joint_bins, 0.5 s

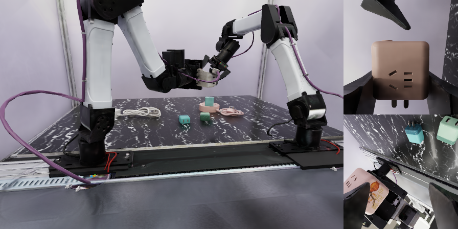R joints 11 124 119 -80 -40 31, 372 -108 184, -6 64 -76, -34 -73 -59, 79. L joints -56 98 36 64 -18 91, 326 -12 209, 80 -60 5, 5 -2 -100, 57. Camera -484 163 282, 95 -12 -30, -13 -99 0

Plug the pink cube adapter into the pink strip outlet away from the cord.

125 118 119 122 109 192 236 129 128 129 127 128 128 49
